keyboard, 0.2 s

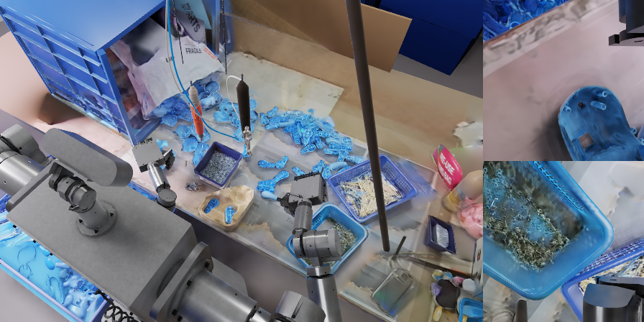R 216 1036 549, 28 95 -15, -60 6 -80, 82, tips -59 -47 147, -84 -141 146, -59 -159 143, -6 -90 64. L -354 1142 805, 19 98 9, -80 9 60, 81, tips -59 67 139, -74 156 130, -53 184 130, -11 105 32. Camera 1211, -1 82 58, 100 1 0

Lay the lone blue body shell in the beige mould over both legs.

R> z2 L> a1 w1 j1 z3
